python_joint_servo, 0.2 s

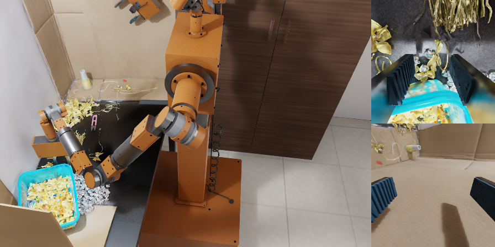R joints 84 102 -75 -141 20 20 88, 376 -366 426, 78 -1 -63, 63 2 78, 88. L joints -128 -86 135 -83 -29 107 29, 537 239 40, 1 1 -100, -96 -27 -1, 41. Camera -106 989 1196, 10 -67 -74, -99 -14 0
right.servo_j([1.468, 1.785, -1.310, -2.470, 0.351, 0.350, 1.542])
right.gripper.move(0.088)
left.servo_j([-2.229, -1.497, 2.348, -1.451, -0.502, 1.875, 0.506])
left.gripper.move(0.041)

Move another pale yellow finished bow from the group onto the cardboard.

pass
